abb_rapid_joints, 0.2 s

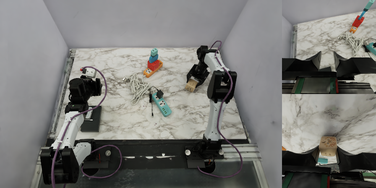R joints -3 133 112 -68 1 33, 430 -306 43, 3 0 -100, -60 -80 -1, 58. L joints 1 58 33 4 15 5, 339 276 183, 91 -22 -34, -24 -97 0, 45. Camera -168 41 960, 49 -1 -87, -1 -100 0
T_ROB_R: MoveAbsJ [-2.8,132.8,112.4,-67.5,0.6,33.3], vmax, fine, tool0;
T_ROB_R: g_MoveTo 57.7;
T_ROB_L: MoveAbsJ [1.1,57.8,33.3,4.4,14.7,4.6], vmax, fine, tool0;
T_ROB_L: g_MoveTo 44.9;

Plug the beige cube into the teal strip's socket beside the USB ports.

T_ROB_R: MoveAbsJ [-3.1,132.2,113.8,-71.1,0.3,36.3], vmax, fine, tool0;
T_ROB_R: g_MoveTo 16.1;
